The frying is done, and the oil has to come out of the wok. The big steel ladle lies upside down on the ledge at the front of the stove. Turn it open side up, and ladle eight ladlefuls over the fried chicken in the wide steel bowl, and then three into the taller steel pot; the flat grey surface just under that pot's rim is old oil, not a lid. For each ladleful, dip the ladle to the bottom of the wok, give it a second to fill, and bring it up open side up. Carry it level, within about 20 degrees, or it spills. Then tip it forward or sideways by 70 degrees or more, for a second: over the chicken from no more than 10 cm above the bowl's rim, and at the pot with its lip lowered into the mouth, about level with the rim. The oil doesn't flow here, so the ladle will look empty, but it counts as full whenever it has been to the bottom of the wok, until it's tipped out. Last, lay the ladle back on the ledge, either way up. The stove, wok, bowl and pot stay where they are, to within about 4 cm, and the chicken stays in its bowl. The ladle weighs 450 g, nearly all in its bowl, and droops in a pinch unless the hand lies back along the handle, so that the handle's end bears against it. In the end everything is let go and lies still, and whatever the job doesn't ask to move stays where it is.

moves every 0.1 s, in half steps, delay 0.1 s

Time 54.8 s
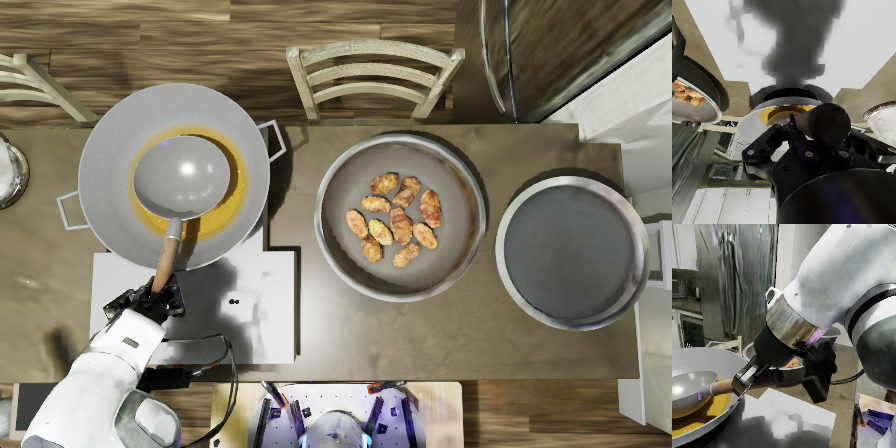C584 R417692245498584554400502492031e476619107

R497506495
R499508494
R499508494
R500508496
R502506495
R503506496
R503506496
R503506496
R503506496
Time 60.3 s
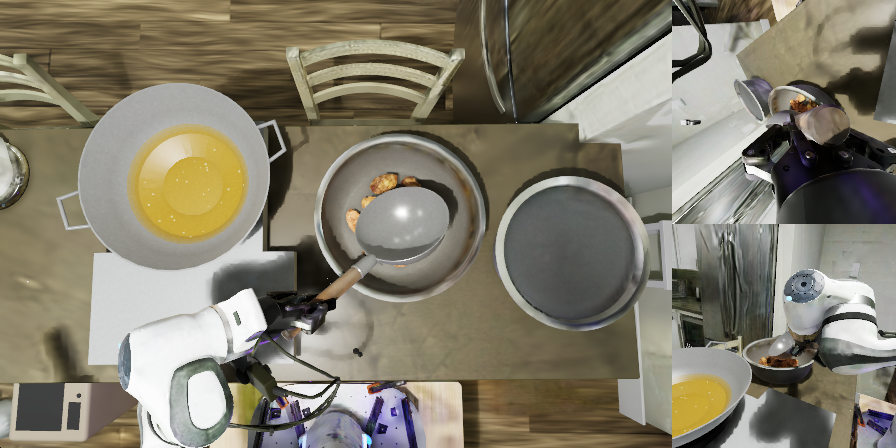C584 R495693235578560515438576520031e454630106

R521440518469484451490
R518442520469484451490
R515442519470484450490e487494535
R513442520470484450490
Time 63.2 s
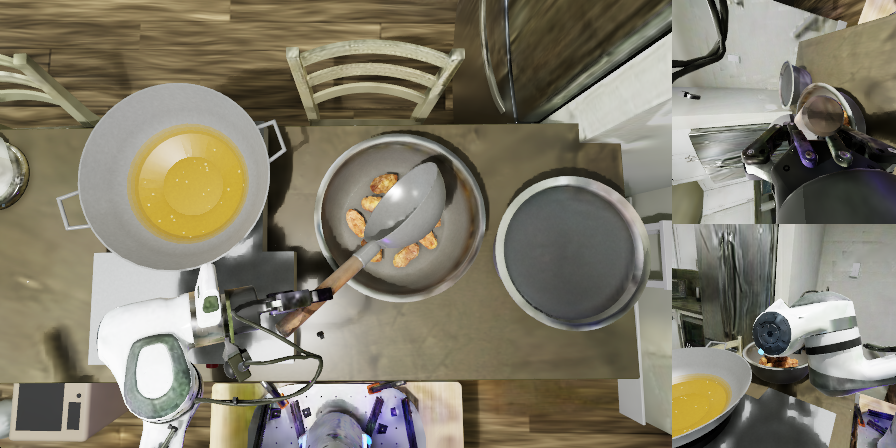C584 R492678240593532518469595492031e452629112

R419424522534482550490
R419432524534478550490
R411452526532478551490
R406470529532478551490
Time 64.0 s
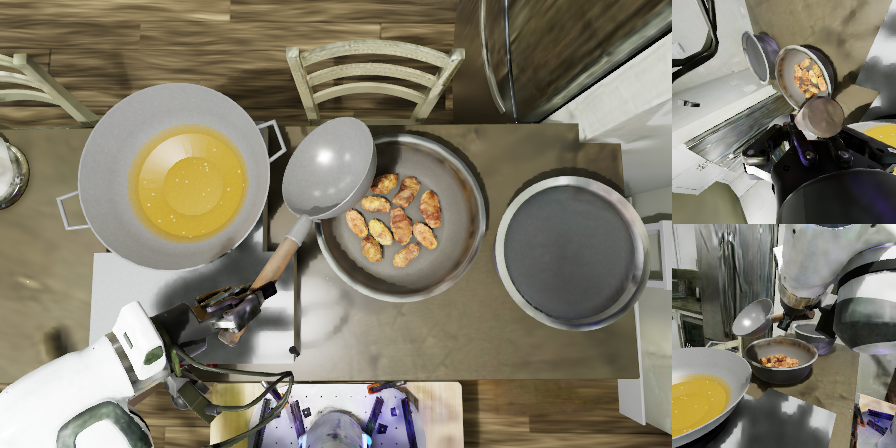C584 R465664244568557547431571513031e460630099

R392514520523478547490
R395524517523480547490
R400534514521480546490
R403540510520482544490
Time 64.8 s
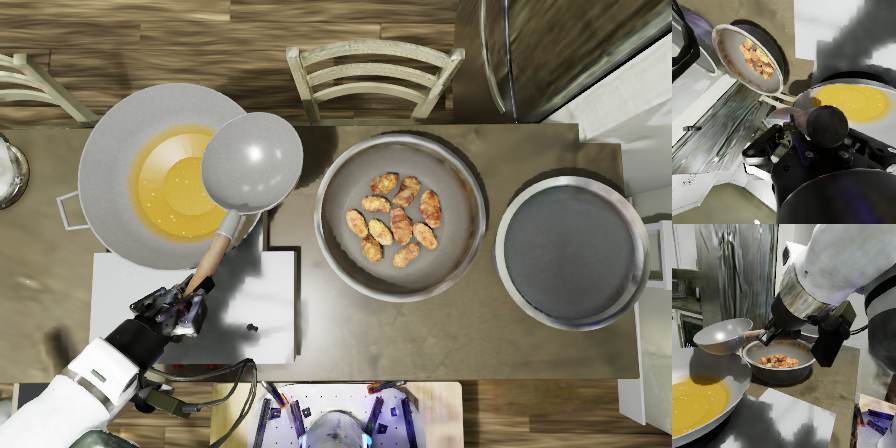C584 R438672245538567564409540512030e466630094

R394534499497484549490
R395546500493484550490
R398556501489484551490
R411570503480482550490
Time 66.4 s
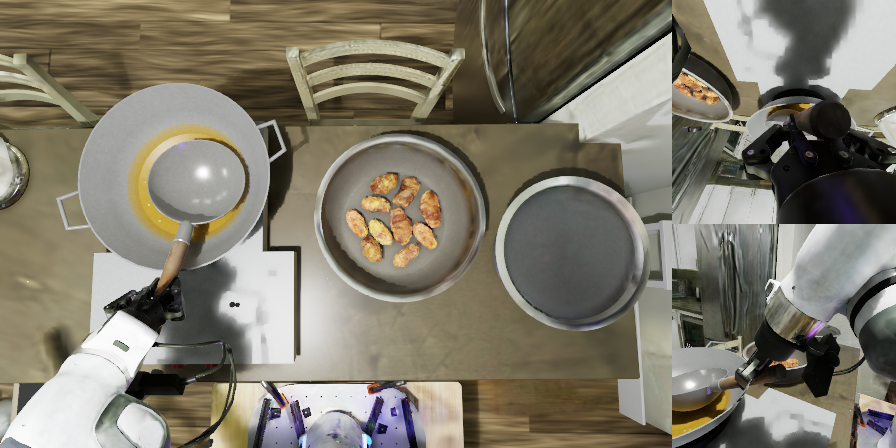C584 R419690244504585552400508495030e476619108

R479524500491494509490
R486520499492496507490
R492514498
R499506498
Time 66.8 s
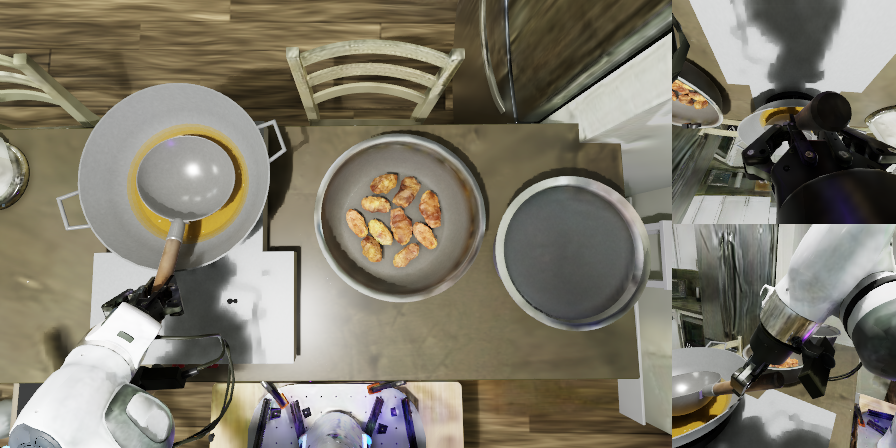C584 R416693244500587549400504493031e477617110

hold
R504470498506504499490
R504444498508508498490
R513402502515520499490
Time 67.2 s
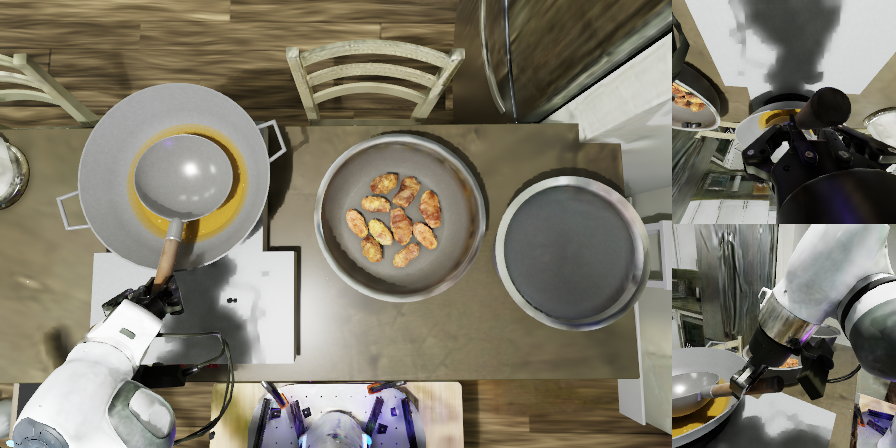C584 R416693244499587549400503492031e477617111

R524368503521530497490
R550362504524538494490
R577368508525542491490
R602392515526544488490
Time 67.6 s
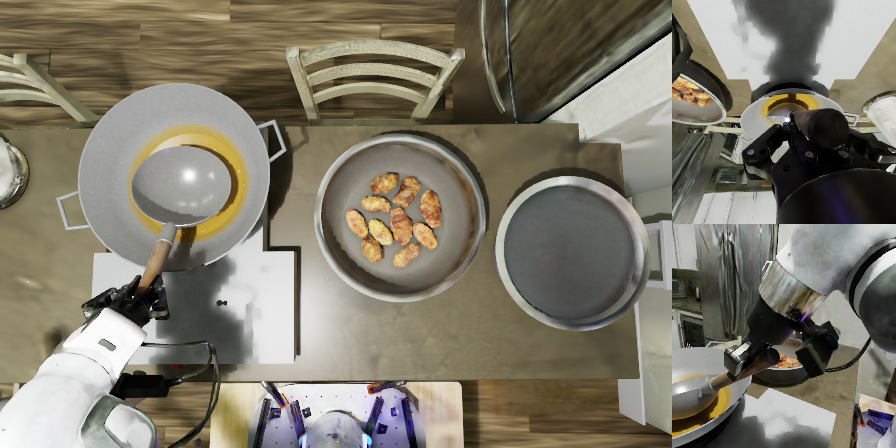C584 R417678245503585553400500504030e476619106

R617406522527544487490
R623418524526544486490
R627428519523542487490
R629436514520542487490e471534459
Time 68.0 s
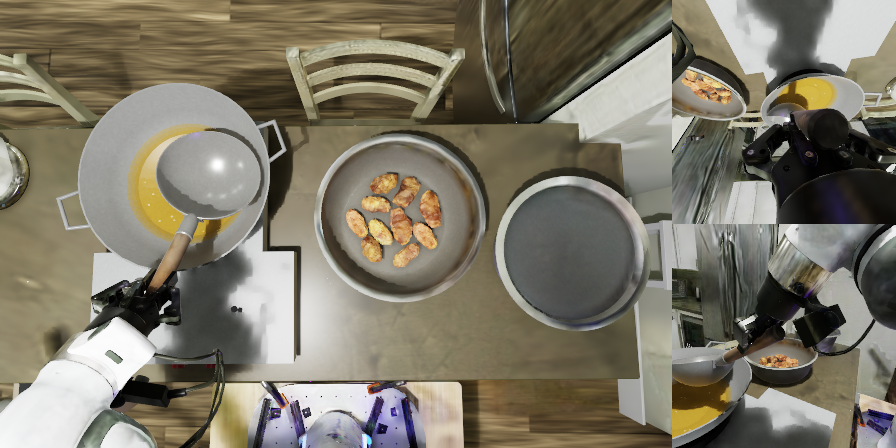C584 R428671248511582556402501518030e474622103

R630440508516540487490
R649458505513546486490
R666474502510550485490
R655484499508546482490
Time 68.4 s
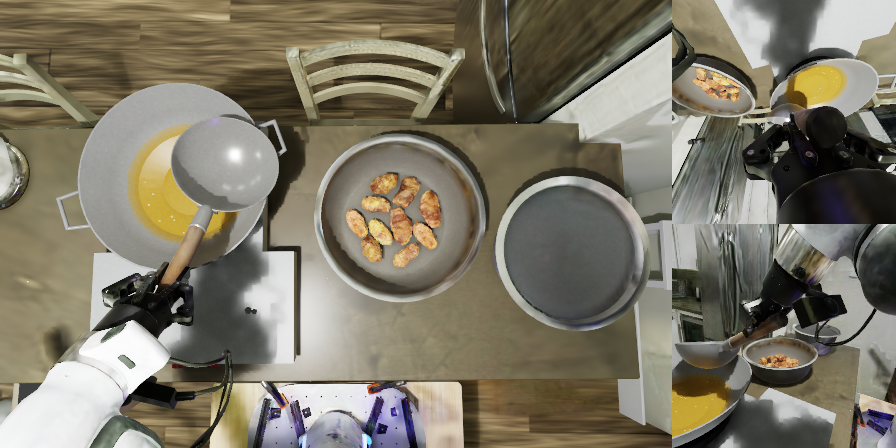C584 R435666250513580558403497525030e473623101

R666494498507548480490
R662508488505550484490
R659524481503550485490
R656534476503550485490
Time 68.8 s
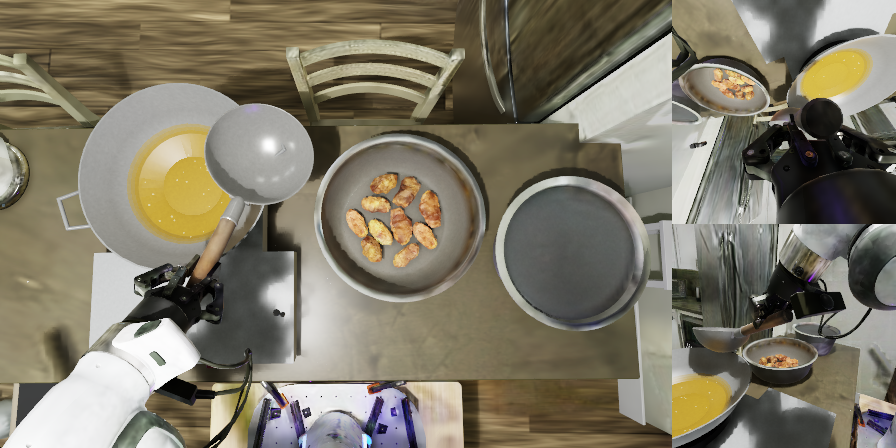C584 R450667252522579557407499538031e470624100

R649546473501548481490
R645558473500548479490
R627556474501542477490
R603554475502536474490
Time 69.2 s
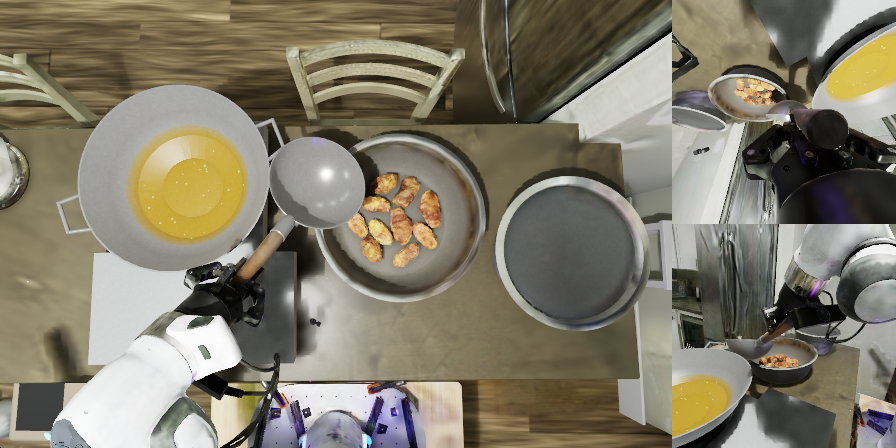C584 R464677250532581549414504551029e468626100

R500500500500500500490
R500500500
R490486503
R495486503
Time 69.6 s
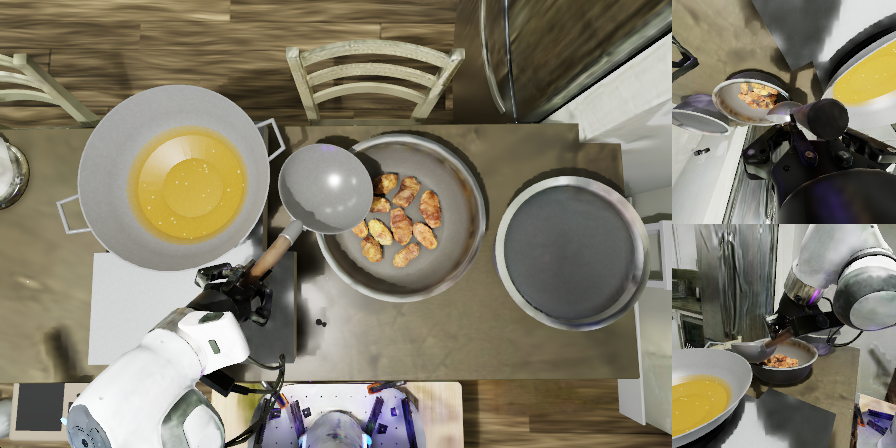C584 R464679250532582548414504550029e468625100

R501488502
R503488501
R503488501
R503488501
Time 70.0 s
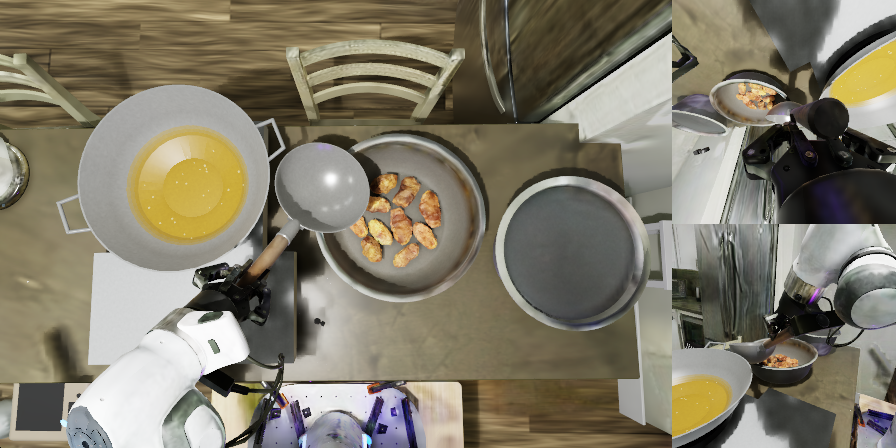C584 R464678250531582548413503550029e469625100

R503490501
R504492500
R506494499
R506496499
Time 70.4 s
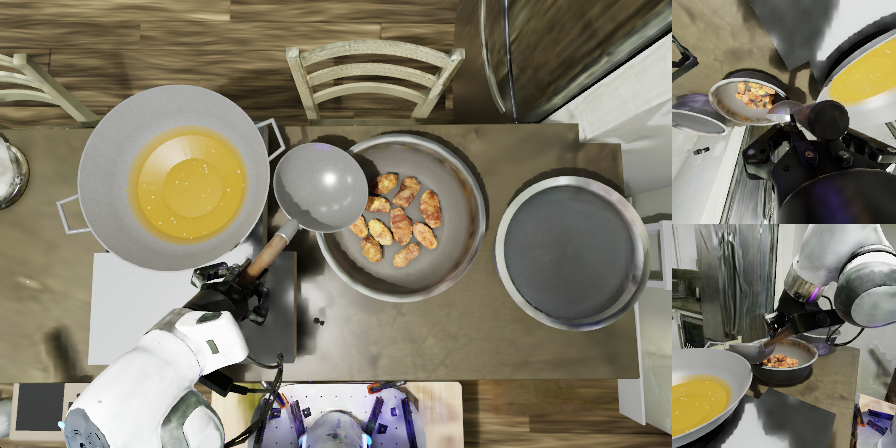C584 R464677250531582549413503550029e469625100

R505496497
R505496497
R513498495501504497490
R522498490501504497490
R537504484502506495490
R549508477501508493490
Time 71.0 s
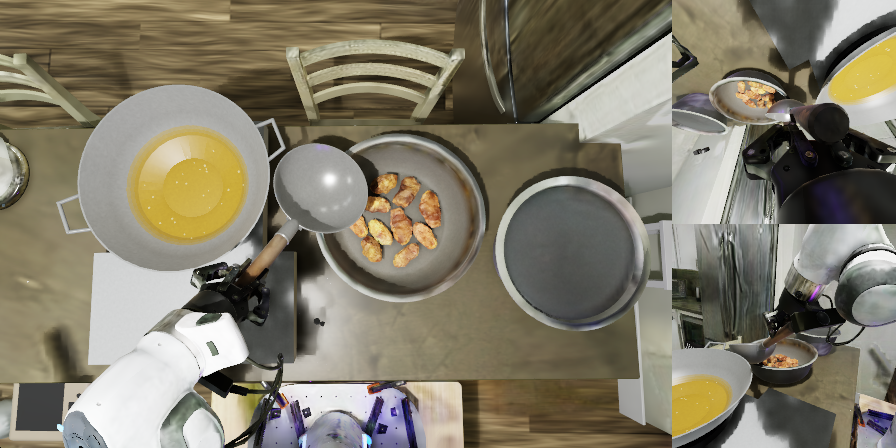C584 R465676250531581549414502551029e468626099

R562520471501508493490
R570528466501508490490
R576542463500508488490
R574552464502506487490
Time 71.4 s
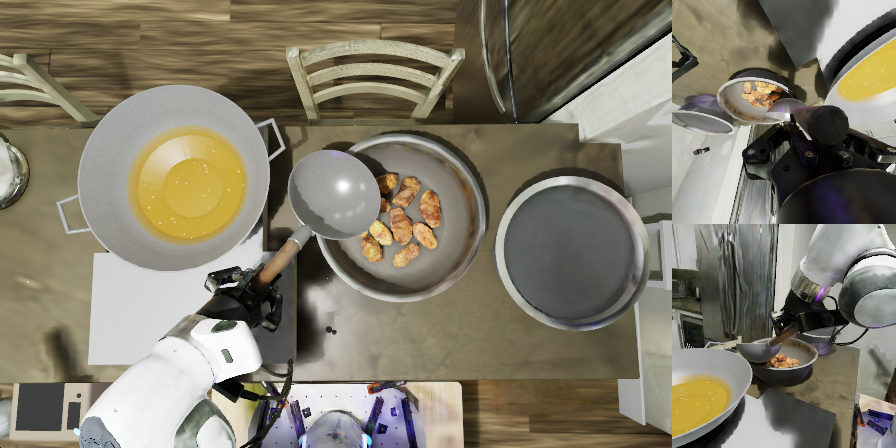C584 R472678247535580548416504555029e468628096

R567562468502506487490
R560570472505506488490
R547572477506506490490
R534566483508504489490
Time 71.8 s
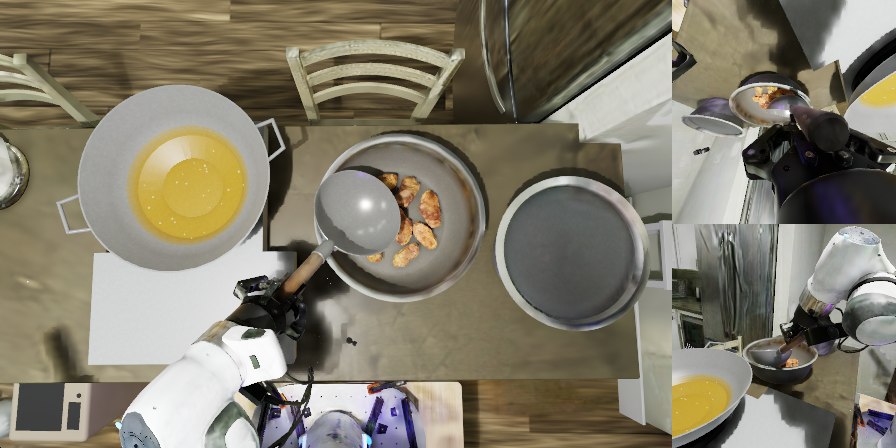C584 R482690243540579546419507558029e466631093

R521544488508502489490
R517536493509502491490
R513532495507504492490
R515538494505506493490
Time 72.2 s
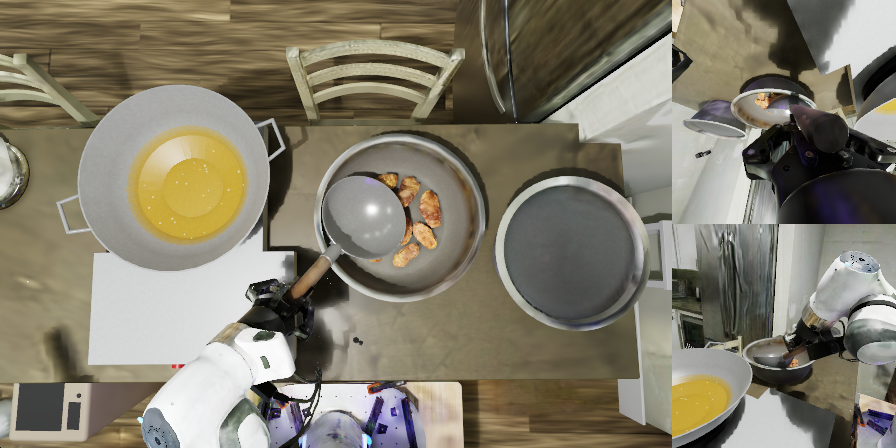C584 R483695242542577548419508558029e465632092

R513532495503504494490
R515532494502504492490
R516532496501504493490
R516534496501506493490
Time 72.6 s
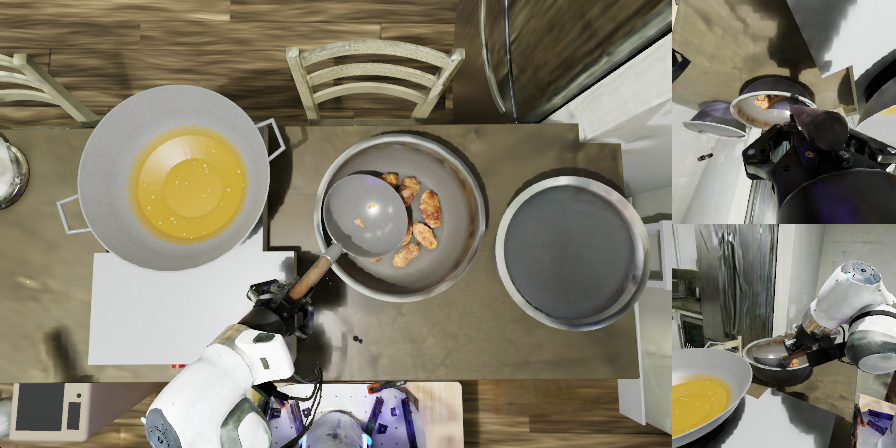C584 R483698242543576549419508559029e465633092

R516534496502506495490
R516530496500506496490
R516532496500504496490
R514534497500504496490
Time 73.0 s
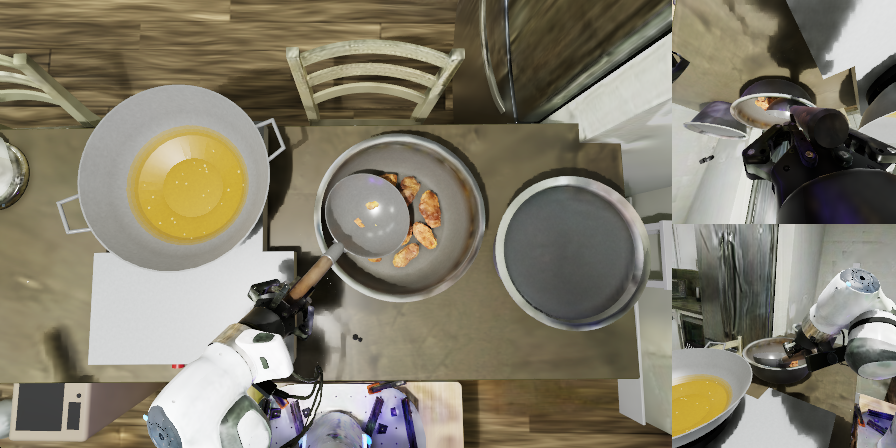C584 R483700242544575549420508559029e464633092

R514532497500504496490
R514528497498504496490
R514524497498504496490
R514522497498504496490
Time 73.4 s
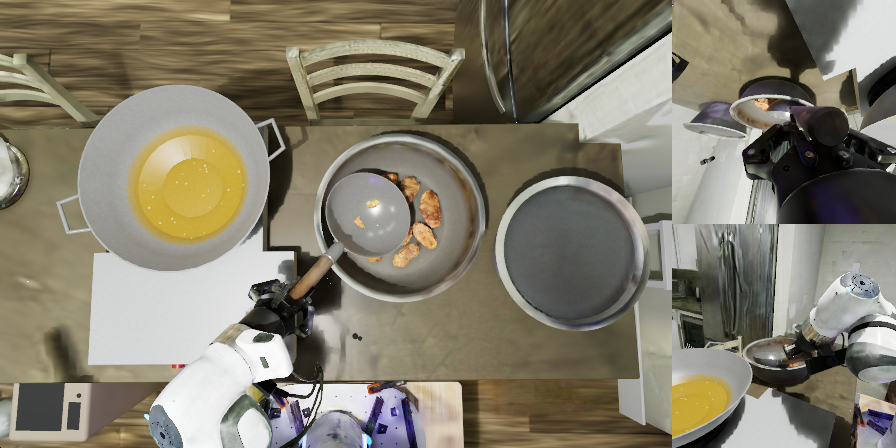C584 R483701242544575549420508560029e463633092

R514522497498504496490
R516522496498504496490
R514520497498504496490
R510514497
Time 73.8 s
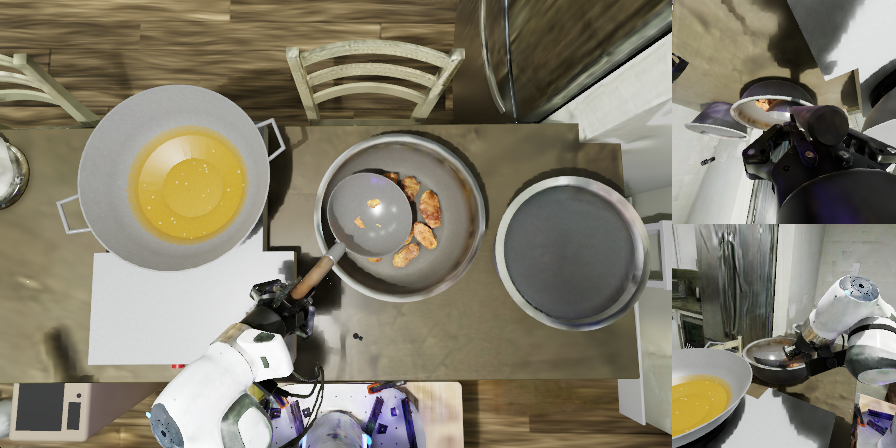C584 R484703241546575549421509561029e463633092

R504508500
hold
hold
hold
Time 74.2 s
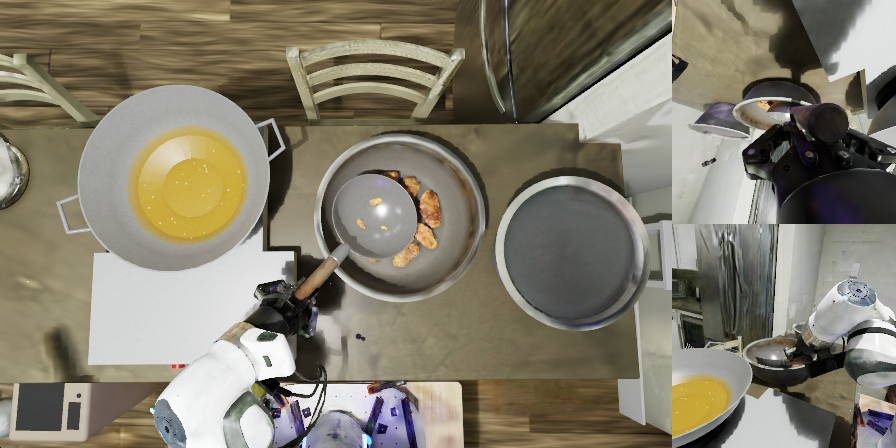C584 R485704241547574548422510561029e462633093

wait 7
R496498502
R496498502
R496498502
hold
hold
hold
hold
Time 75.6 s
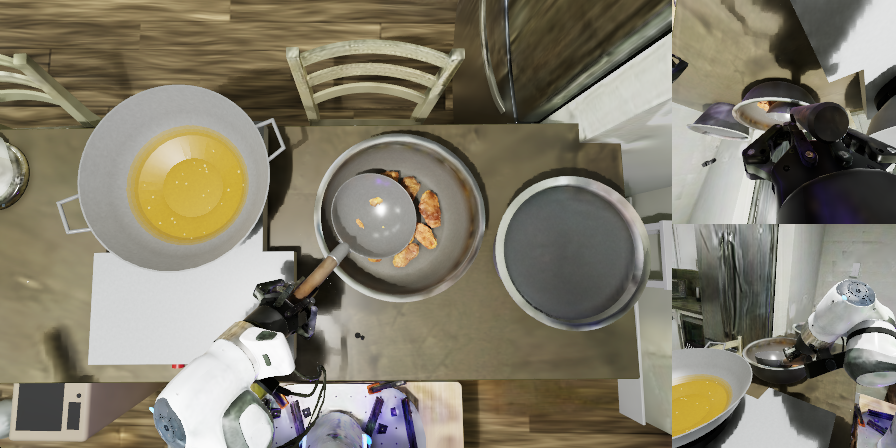C584 R484704241546575548421510561029e462633093

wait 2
R502498499500500500520
R502498499500500500520
R502498499500500500520
R504498498500500500513
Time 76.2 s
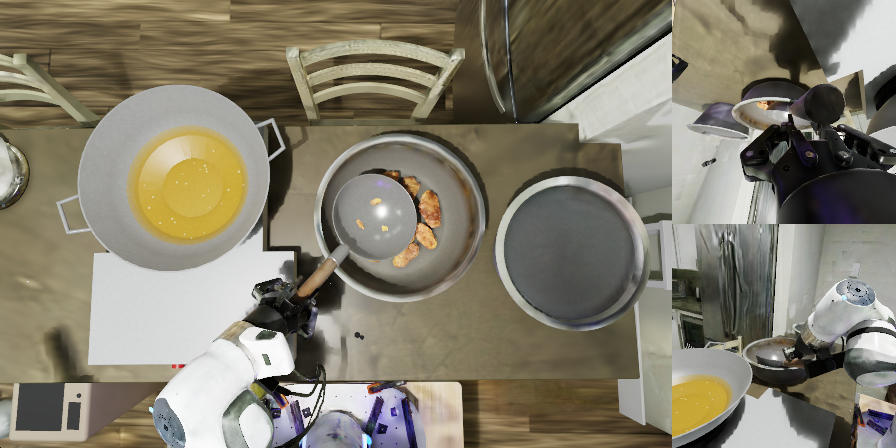C584 R484704242546575548421510561046e462633093

R504500498
R503500496
R503502496
R503502496
R503502496
R503502496
R503502496
R503502496
R499506494495502507505
R497510490490502515505
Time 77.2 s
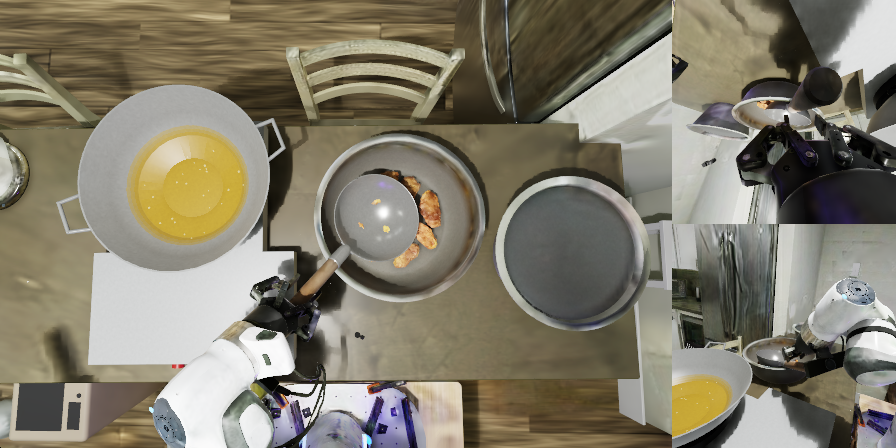C584 R485703242546575548421509561050e463632094

R492516489485504522514
R483522486481504528509
R476522486481504531507
R473522488481502528505
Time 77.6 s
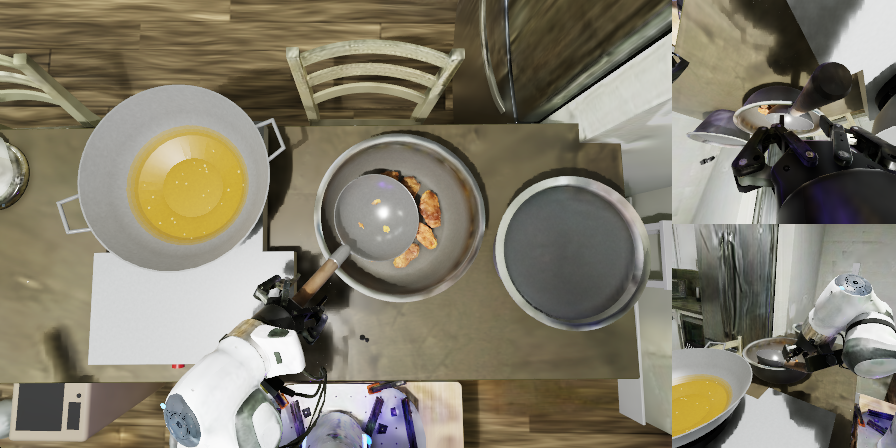C584 R486706240539582542422504563064e466629096

R470520487481502528506
R471516489485502522505
R473510492488500516500
R477506495492500511500
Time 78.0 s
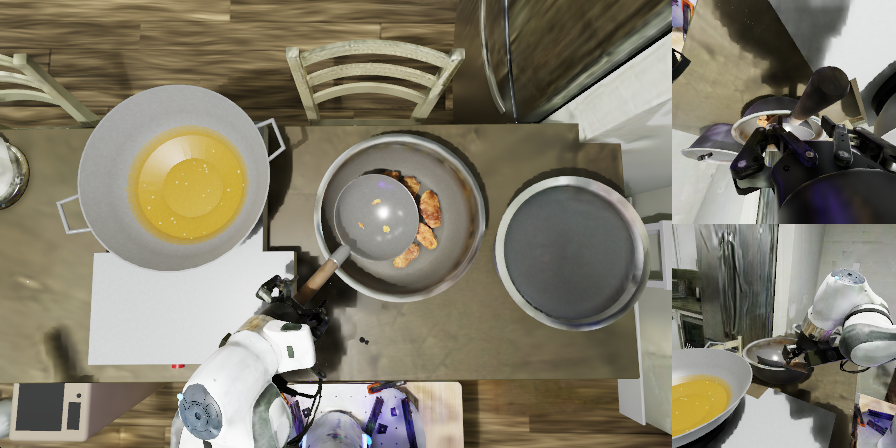C584 R485708239532587538423501564069e469626097

R477502496495500507500
R479500495495500507500
R479498495496500505500
R484498495496500505500
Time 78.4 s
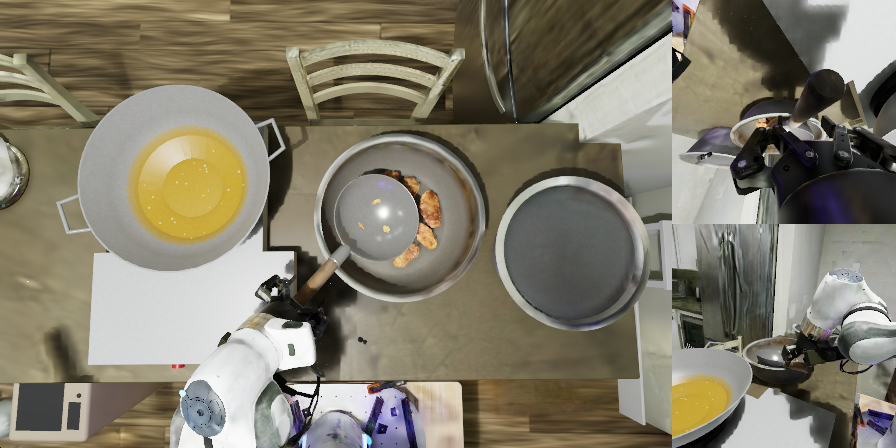C584 R483708239530588536423500564069e470625098

R489500497
R495502498
R500502500
hold
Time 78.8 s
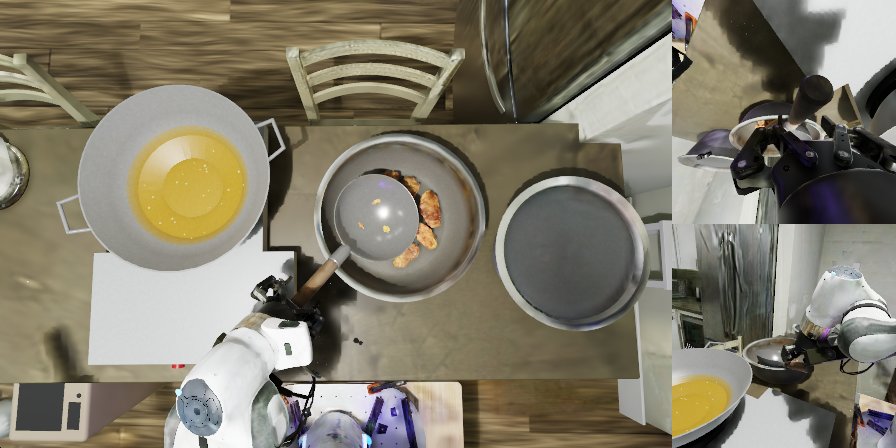C584 R482708239529589535423500564069e471625098

hold
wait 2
R508508502506506503493
R514516501513512507493
R512526500518516508489
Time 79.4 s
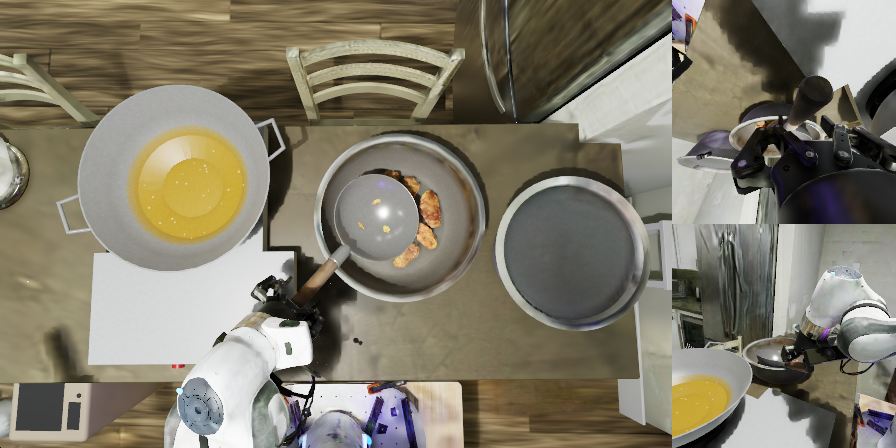C584 R482709238528589535424499565062e471625099

R511532499523518508495
R508528498519514506495
R504520495516510500500
R504510498513506499460
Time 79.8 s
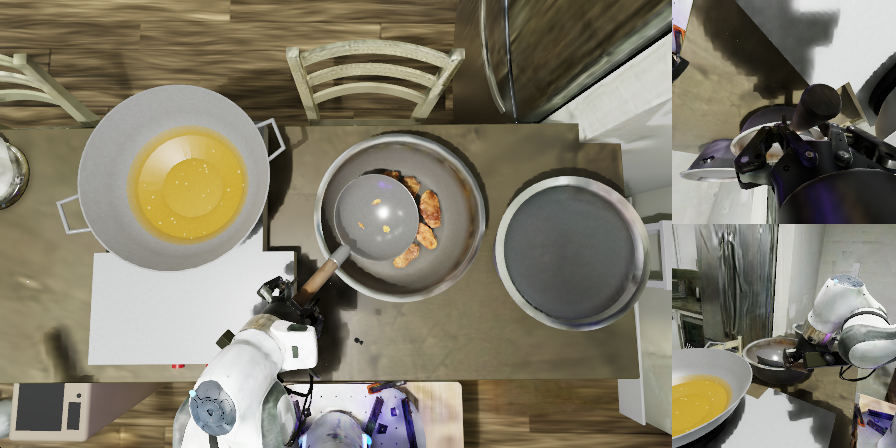C584 R482713238526589537428493569057e470625099

R502504499512506498460
R504500500511504499460
R504500500511504499460
R504500500510504497463
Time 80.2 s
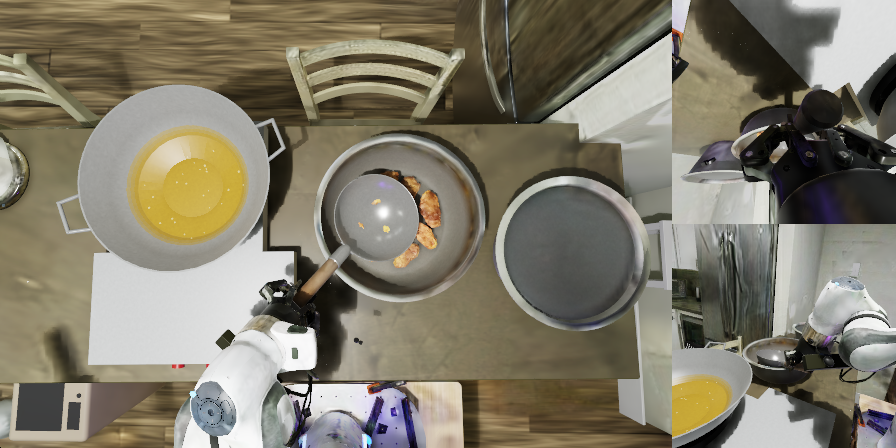C584 R482713238526589537429492570031e470625098

R504500500510504497470
R506500499510502497470
R506498499508502498470
R504498500
